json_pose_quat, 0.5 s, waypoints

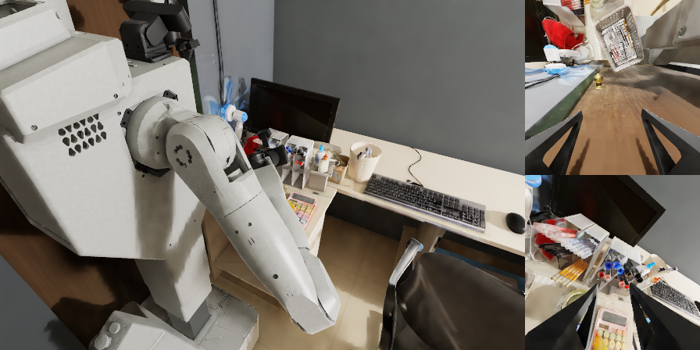R 454 -183 211, 93 3 -37, 22 -86 46, 47. L 393 213 489, -1 -3 -100, -100 1 1, 89. Camera -375 -568 832, 68 38 -62, 49 -87 0
{"right": {"position": [0.454, -0.183, 0.211], "rotation": [0.135, 0.795, 0.228, 0.545], "gripper": 0.047}, "left": {"position": [0.393, 0.213, 0.489], "rotation": [0.013, 0.705, -0.709, 0.006], "gripper": 0.089}}

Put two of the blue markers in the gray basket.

{"right": {"position": [0.467, -0.176, 0.224], "rotation": [0.156, 0.785, 0.263, 0.539], "gripper": 0.048}}
